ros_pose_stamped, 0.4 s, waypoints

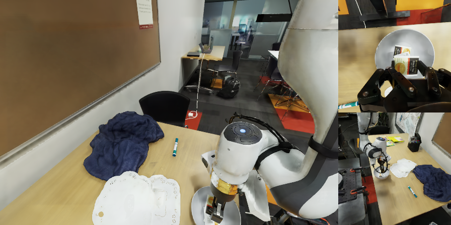R 393 106 93, -2 1 -100, 10 99 1, 62. Camera 473 353 633, 27 -78 -56, -95 -32 -2
pose: {position: {x: 0.3925, y: 0.1057, z: 0.0931}, orientation: {x: -0.050, y: -0.999, z: -0.005, w: 0.008}}
gripper: {position: 0.0620}

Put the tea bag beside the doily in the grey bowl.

pose: {position: {x: 0.3904, y: 0.1036, z: 0.0281}, orientation: {x: -0.047, y: -0.999, z: 0.003, w: 0.004}}
gripper: {position: 0.0220}
